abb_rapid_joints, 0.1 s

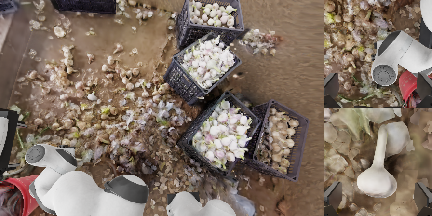R joints 66 59 1 -86 12 145 99, 261 377 71, -12 6 -99, -99 -4 12, 77. L joints 1 -39 0 -128 1 87 46, 325 266 630, -3 2 -100, -100 1 3, 85. Camera 307 -27 1067, 24 -14 -96, -4 -99 14
T_ROB_R: MoveAbsJ [65.7,59.0,0.8,-86.3,12.0,145.0,99.0], vmax, fine, tool0;
T_ROB_R: g_MoveTo 77.2;
T_ROB_L: MoveAbsJ [0.7,-39.4,0.2,-128.4,0.9,87.1,45.9], vmax, fine, tool0;
T_ROB_L: g_MoveTo 85.0;

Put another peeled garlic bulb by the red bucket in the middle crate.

T_ROB_R: MoveAbsJ [65.7,62.7,1.2,-83.0,12.3,146.9,98.6], vmax, fine, tool0;
T_ROB_R: g_MoveTo 77.1;
